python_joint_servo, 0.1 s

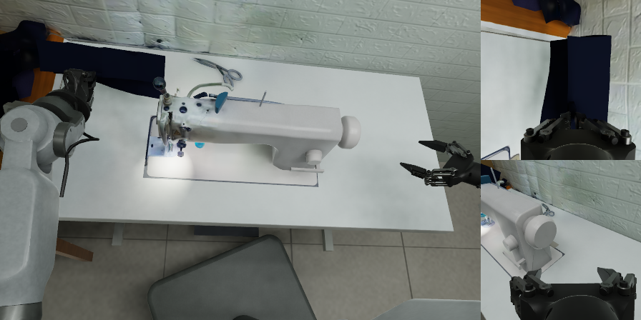R joints 83 -74 -86 115 5 -30 -78, 291 -453 198, 75 31 -59, 36 -93 -4, 89. L joints 21 -57 7 -73 -134 8 -38, 729 179 180, 74 -34 -58, 53 -24 82, 9. Camera 211 144 865, 28 -27 -92, -39 -91 15
right.servo_j([1.443, -1.293, -1.505, 2.011, 0.079, -0.526, -1.367])
right.gripper.move(0.089)
left.servo_j([0.375, -0.988, 0.115, -1.274, -2.345, 0.146, -0.672])
left.gripper.move(0.009)

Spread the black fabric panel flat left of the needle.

left.servo_j([0.311, -0.970, 0.135, -1.247, -2.392, 0.200, -0.838])
left.gripper.move(0.000)
